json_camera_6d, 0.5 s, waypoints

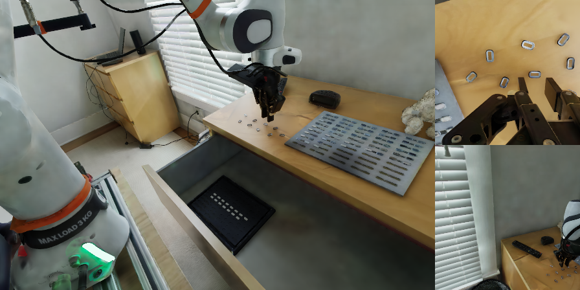R 164 -95 695, 15 79 60, -42 -49 76, 27. Camera 407, -16 -78 -60
{"arm": {"position": [0.164, -0.095, 0.695], "rotation": [-0.893, 0.370, -0.258, -0.424, -0.492, 0.760], "gripper": 0.027}}

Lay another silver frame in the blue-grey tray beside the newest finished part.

{"arm": {"position": [0.161, -0.077, 0.710], "rotation": [-0.901, 0.362, -0.238, -0.405, -0.507, 0.761], "gripper": 0.027}}
